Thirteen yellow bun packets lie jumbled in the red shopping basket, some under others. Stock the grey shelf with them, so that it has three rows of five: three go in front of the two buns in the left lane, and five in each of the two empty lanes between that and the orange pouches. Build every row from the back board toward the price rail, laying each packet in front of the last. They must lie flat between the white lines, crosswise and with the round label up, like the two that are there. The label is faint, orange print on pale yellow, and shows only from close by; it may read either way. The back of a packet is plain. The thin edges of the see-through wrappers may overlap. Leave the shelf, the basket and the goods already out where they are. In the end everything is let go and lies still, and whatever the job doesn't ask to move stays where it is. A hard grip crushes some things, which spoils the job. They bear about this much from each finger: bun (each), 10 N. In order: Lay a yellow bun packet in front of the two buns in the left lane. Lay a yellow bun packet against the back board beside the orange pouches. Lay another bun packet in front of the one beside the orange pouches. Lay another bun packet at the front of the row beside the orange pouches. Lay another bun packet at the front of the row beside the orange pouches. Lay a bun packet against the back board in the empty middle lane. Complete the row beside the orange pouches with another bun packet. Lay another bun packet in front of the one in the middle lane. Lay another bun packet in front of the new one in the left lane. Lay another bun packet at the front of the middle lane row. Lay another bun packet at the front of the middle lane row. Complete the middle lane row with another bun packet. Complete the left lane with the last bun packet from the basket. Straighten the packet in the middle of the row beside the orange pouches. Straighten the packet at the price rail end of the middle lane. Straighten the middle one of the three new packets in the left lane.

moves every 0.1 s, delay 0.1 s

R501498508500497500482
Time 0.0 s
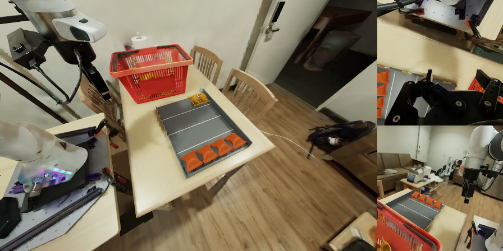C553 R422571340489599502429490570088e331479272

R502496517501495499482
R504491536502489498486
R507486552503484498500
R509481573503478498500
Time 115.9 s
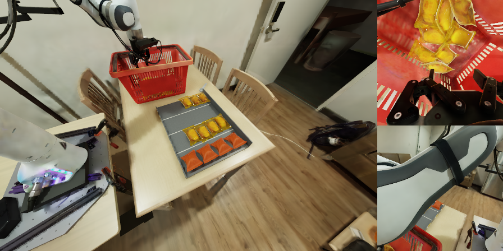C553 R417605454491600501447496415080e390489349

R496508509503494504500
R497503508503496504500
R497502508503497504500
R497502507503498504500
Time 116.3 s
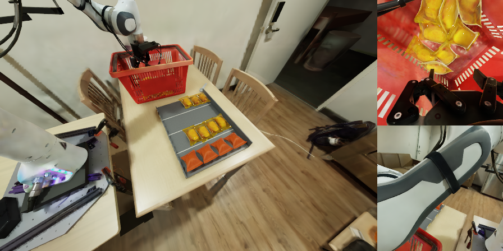C553 R416608454490600501453496412080e391491350

R498503507502499504500
R498503505501500503500
R498504505
R499503505
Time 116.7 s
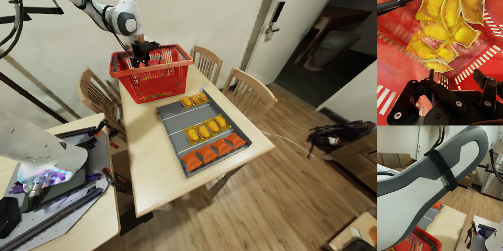C553 R416608455488599503454497411080e392491350

R499502504
R500500502
hold
hold
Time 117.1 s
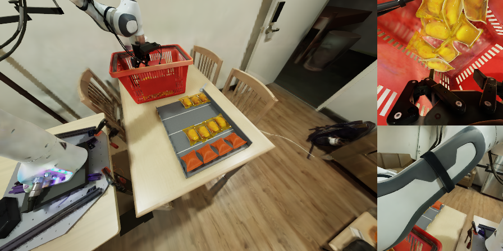C553 R416609456487599503454496411080e392492351

hold
hold
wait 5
R501502498499497501489
R503505499499495502489
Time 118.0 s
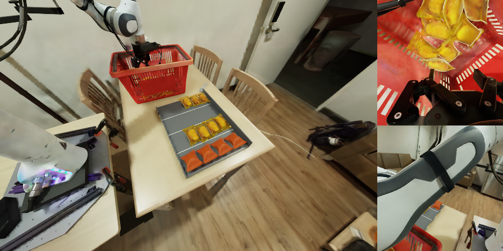C553 R416609456487599503454497411078e392492351

R506511500498489505493
R510517502497485508500
R515525504496479512500
R518531507496475515500
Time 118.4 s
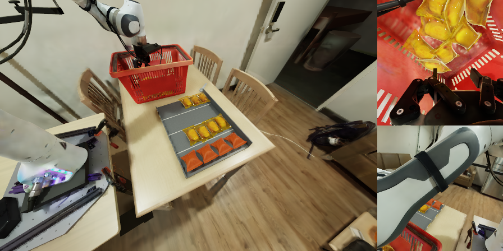C553 R416610455484599500462494408069e394493352

R519535510497473518500
R520537513498472519500
R515540513500476518500
R511543512501480516500
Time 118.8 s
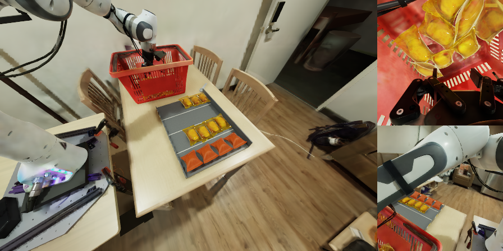C553 R421619453469594487492484402069e403508359

R504539510501487511500
R500533507501492506500
R497525505501496503500
R496518503501497501500
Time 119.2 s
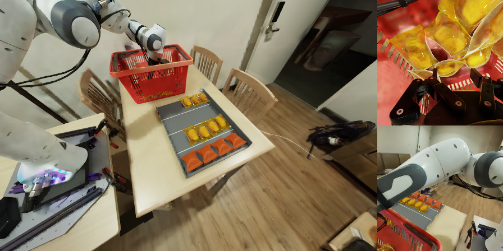C553 R421631454460590483507485401069e408522363

R497515502
R498515501
R500513502
R501511501
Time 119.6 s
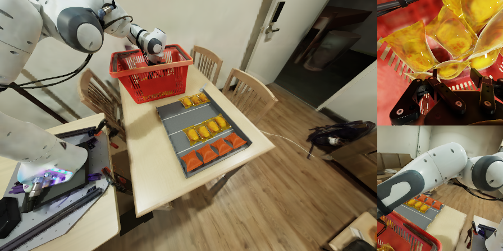C553 R419634454459589483508485402069e408524364

R502508501
R503506501
R503505501
R503505501
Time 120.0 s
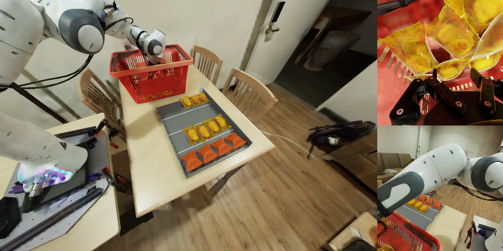C553 R419635454459589483508485402069e408525364

R502505500
R501504499
R501503499
hold
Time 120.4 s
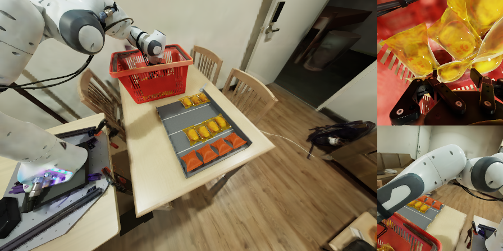C553 R419636455460590483509486401069e408525364

hold
hold
hold
R500500503498496501500
R499500506496491501500
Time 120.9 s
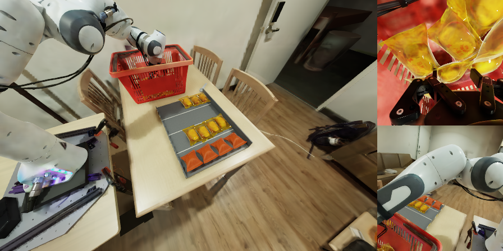C553 R420637455461590483510486402069e408526365

R499500506496492501482
R499500508497494501482
R500500507498497501486
R502499504
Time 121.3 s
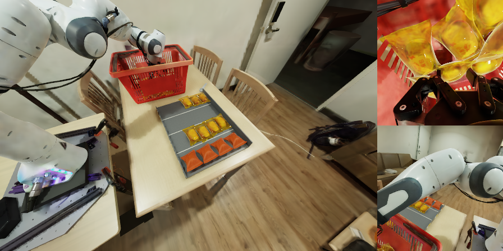C553 R419637455462590479515483403056e407529366

R505492502
R508485500
R514468496500500500500
R519453491500501499500
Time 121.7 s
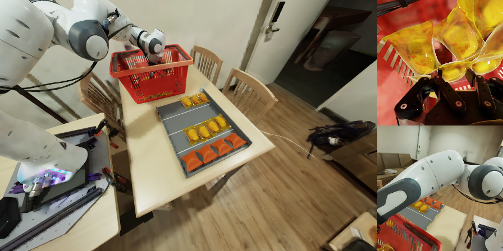C553 R420636456461590478516483403052e407531367

R520431480501505498500
R517415470502509497500
R512404460502512497500
R506400454503516497500
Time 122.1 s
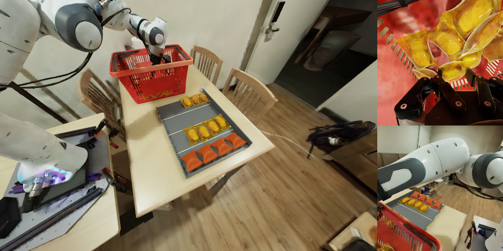C553 R428620454464591483512486402052e408520361

R503402450504518497500
R501405448504519497500
R496434457502514498500
R492462469501510499500
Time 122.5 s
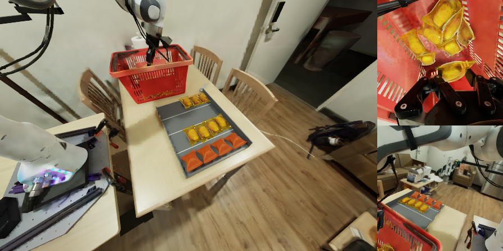C553 R433592444465593492498491400052e406497348

R488486483500507501500
R487499492500505502500
R490502497500504502500
R493498499501504502500
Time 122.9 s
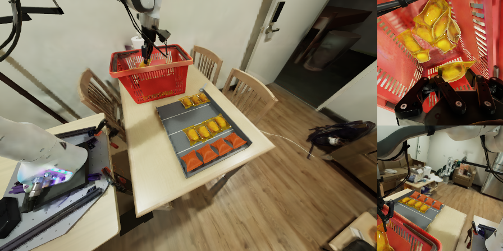C553 R432587439467594494494491401052e402489341

R495494500501503501500
R498492499
R500493499
R501496499
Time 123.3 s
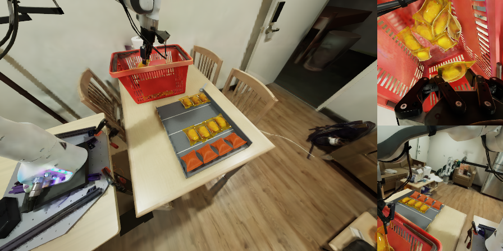C553 R431586439465594495491492401052e402488340

hold
R501502499
R501503500
R501502500
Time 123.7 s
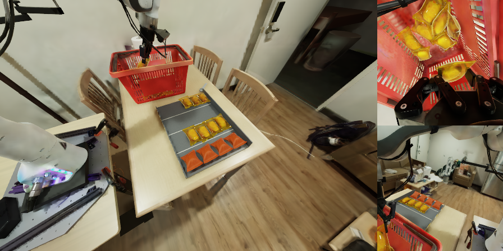C553 R431585438465594496491492401052e401487340

R501501501
R500501502
R500501502
R500501502
R500501502
R500501502
R501493501500501500500
R501485499501503500500
R503468496501506500500
R505452492502509499500
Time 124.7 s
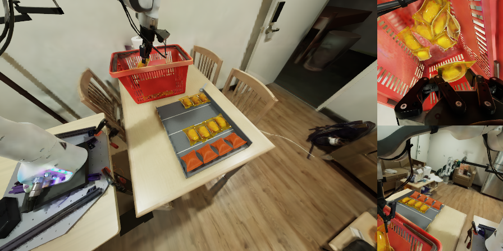C553 R431584438465594496490492401052e401487339

R521443478502514499500
R535439464502517499500
R552453450502519499500
R562469442502520500500
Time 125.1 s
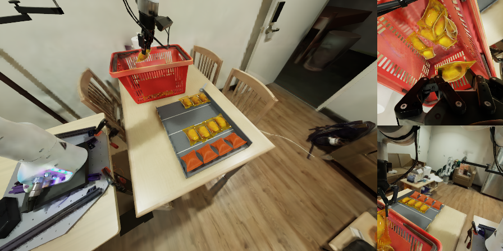C553 R436572437466594503480496402052e398483335

R565485439502519501500
R565495441503518502500
R565502444503517502500
R566505448504516502500
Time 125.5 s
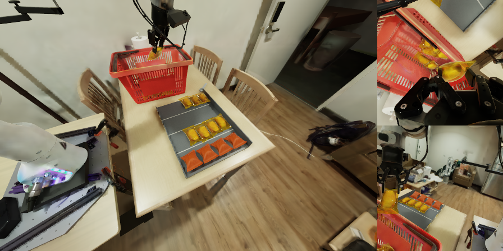C553 R461564418469594514457499410052e399479325

R567514454505516502500
R568523459505516503500
R568539467506516503500
R567550473506516504500
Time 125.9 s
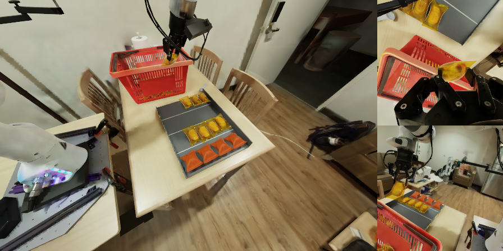C553 R481567403471593524441502419052e405480321

R565560481506515504500
R564566486506515504500
R563568490506514505500
R563569491506514505500
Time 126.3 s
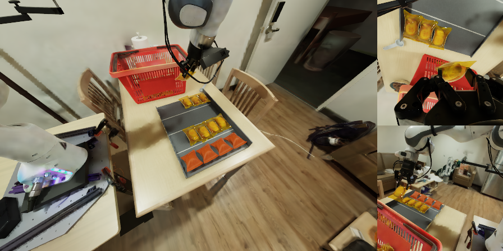C553 R499584394473590533427503432052e416488320

R565568490506514505500
R566568490506514505500
R567568490507514506500
R567569490507514506500
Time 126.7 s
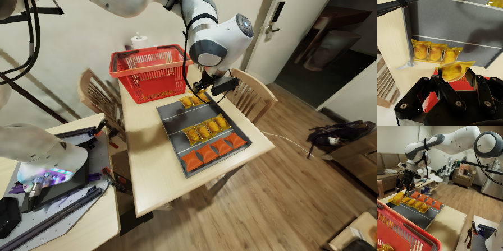C553 R516604389474587541417502444052e429502320

R559568493506512506500
R550567496505511505500
R535558502504507504500
R522548507503504503500
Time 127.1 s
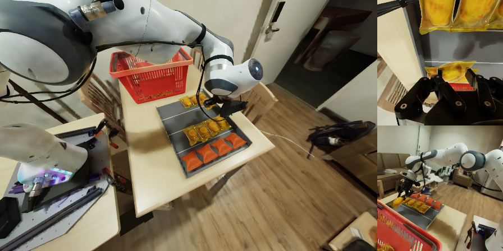C553 R530622384476585548411501454052e440520319

R514533509503502503500
R510523508502501502500
R510515508502501502500
R511512508
